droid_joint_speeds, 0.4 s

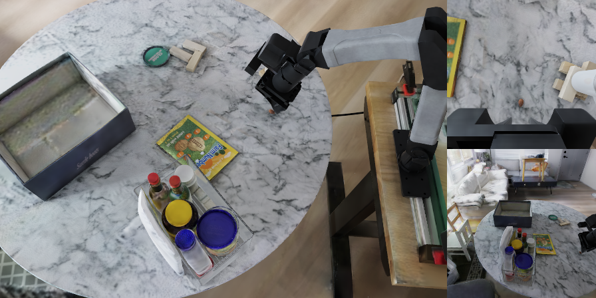R joints -20 106 75 -39 3 7, 354 -130 51, 31 -16 -94, -46 -89 0, 34. Camera 468 454 905, 4 -46 -89, -100 -7 -1

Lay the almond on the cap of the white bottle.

[0.01, 0.14, 0.03, 0.10, 0.10, 0.31, 0.52]
